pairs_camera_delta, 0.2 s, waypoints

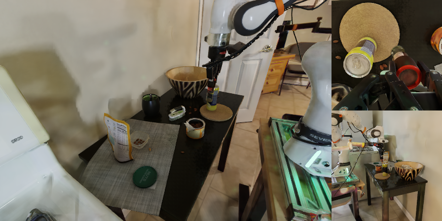R 227 -137 771, 3 84 54, -59 46 -67, 38. Camera 508, -4 -85 -52

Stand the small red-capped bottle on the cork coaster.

position x=+48 y=+0 z=+13 rotation rx=-1.0 ry=-1.5 rz=-1.6 grip=-38
